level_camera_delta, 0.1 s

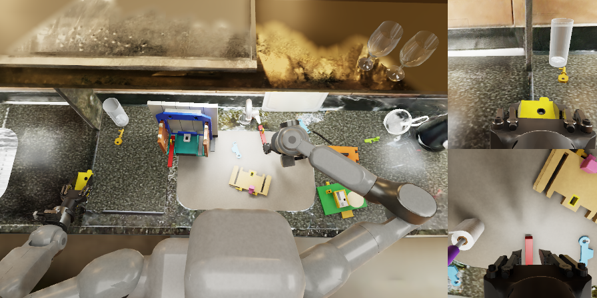R 200 1145 405, -5 97 25, -98 0 -20, 31. L -519 1144 290, 4 48 88, 100 -1 -4, 55. Camera 1217, 1 94 33, 100 -1 0

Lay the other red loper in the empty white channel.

R500505501500500500499 L500500500500500500488
